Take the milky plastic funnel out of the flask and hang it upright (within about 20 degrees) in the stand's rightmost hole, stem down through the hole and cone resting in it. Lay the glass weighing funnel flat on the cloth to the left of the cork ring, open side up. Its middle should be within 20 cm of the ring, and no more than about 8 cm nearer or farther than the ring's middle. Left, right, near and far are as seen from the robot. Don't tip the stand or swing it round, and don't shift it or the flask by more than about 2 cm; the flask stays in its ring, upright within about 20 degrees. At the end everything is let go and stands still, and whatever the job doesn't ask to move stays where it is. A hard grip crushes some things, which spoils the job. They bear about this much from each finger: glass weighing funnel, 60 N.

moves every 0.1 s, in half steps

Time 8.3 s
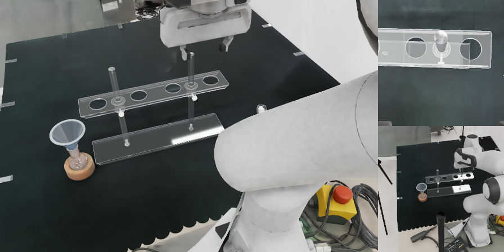C545 R504598405499600500594501535079e547514298

R482500497500502498500
R465500494501504494500
R431502488502506490500
R411502486502508486500
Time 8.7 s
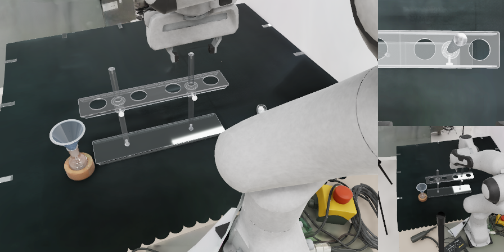C545 R495598403504600502595496532078e545513300

R389502482503510484500
R381502481503512482500
R378502480501512482500
R379502483502512480500
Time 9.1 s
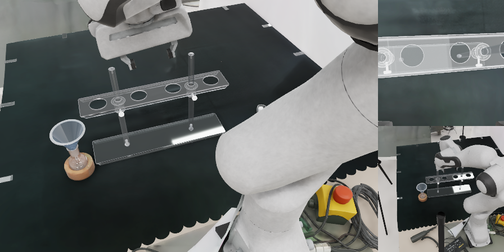C545 R474599399515599503596485525078e537510309

R381506483502512480500
R381514483503512480500
R383526483503512482494
R385534486503512482494
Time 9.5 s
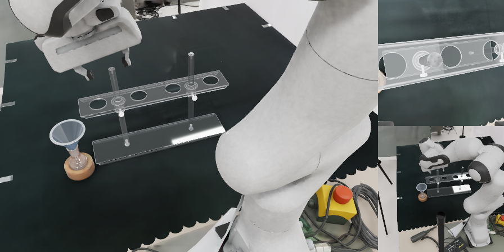C545 R447603394529596503594471516071e523509329

R387544486501512482490
R389550486503510482500
R395562485503510482489
R401568485503510484493
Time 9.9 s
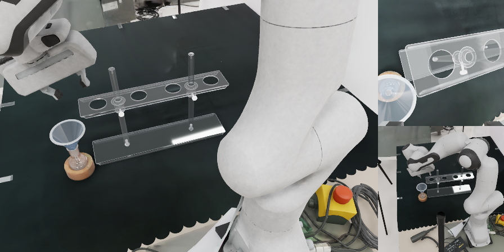C545 R425615390541591502591459508057e506517353

R407576488503510484488
R410580490502508486500
R422574490502506488487
R432562492502506490500
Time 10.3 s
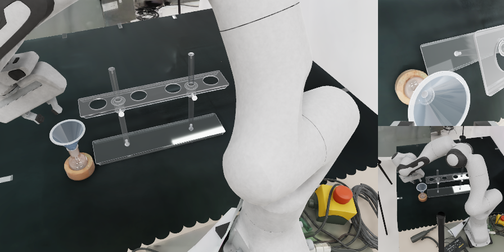C545 R410630387548588501588452504044e490531365

R454538498503506492495
R468526498501504494500
R487510502
R496502501
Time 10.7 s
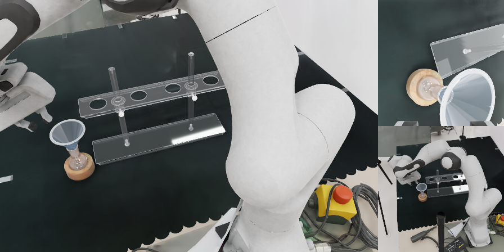C545 R403636387551586500586449501039e482540367

hold
hold
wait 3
R510512500500500500495
R518526499500500500495
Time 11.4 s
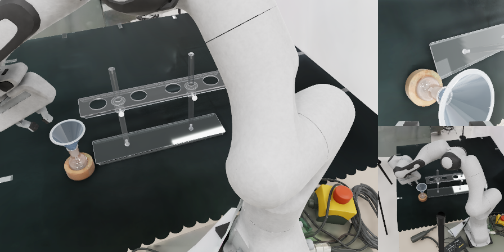C545 R404637387552585500585448501033e482540367

R527538499502500500494
R526538501502500502496
R520528500500500502494
R514524500500500502494
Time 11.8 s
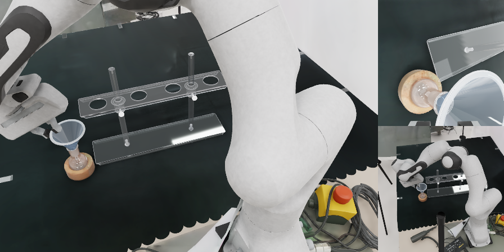C545 R409644387552586500586448501021e483539368

R508512501500500500494
R502506498502500500494
R498500500502500500494
R498500500500500500495
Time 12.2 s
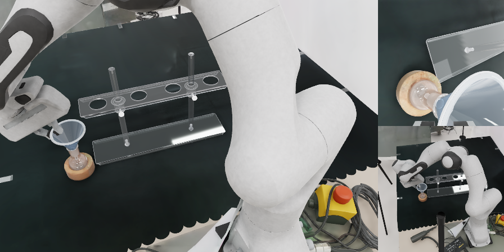C545 R409645387552586501586448501014e484539368

R500500500500500500495
R500502500500500500495
R500502500500500500495
R500502500500500500495
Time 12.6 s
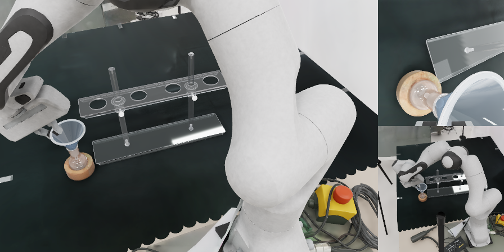C545 R409645387552586501586448501011e484539368

R500502500500500500507
hold
hold
hold
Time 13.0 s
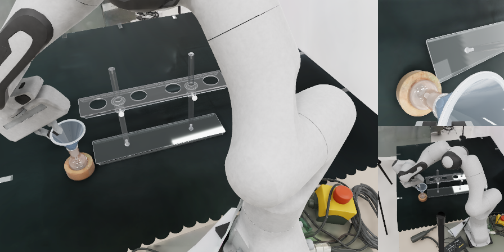C545 R409645387552586501586448501011e484539368

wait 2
R494492497505500495500
R491480492508500487500
R486456489511500484500
R483436491509500485500
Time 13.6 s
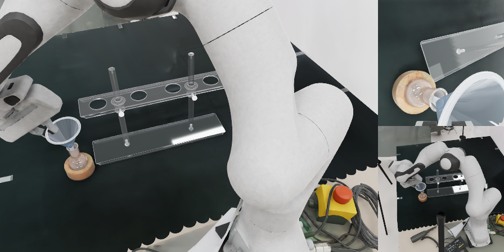C545 R407641385558581505581442498011e481540365

R491418496505500493500
R497414495
R517398495500514502500
R536388492498526502500
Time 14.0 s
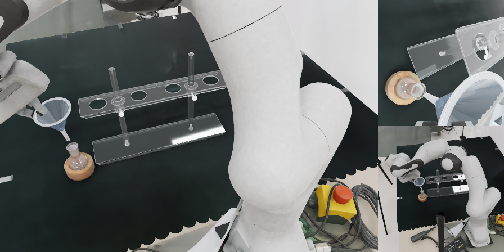C545 R408622384560580503580441491011e484534361

R565386499497538504500
R582392504499546506500
R603412514499548506500
R612426524497546506500
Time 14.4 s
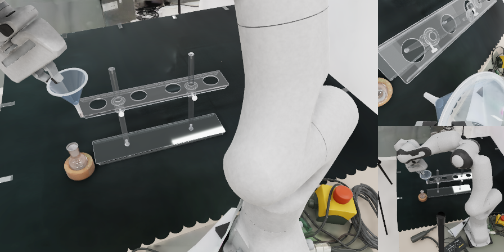C545 R422604386556582486576443469011e498521356

R620458535497542504500
R619476541499538504500
R621492548499534504500
R621496550499534506500
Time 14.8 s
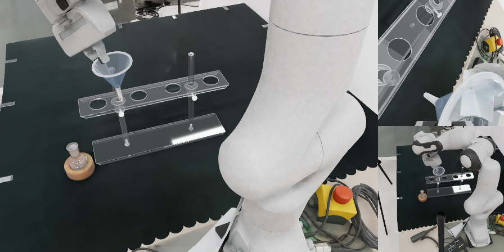C545 R450597397547583469563444446011e515512348

R621498552499534506500
R619498552499532506500
R617496551499532504500
R617496551501532504500
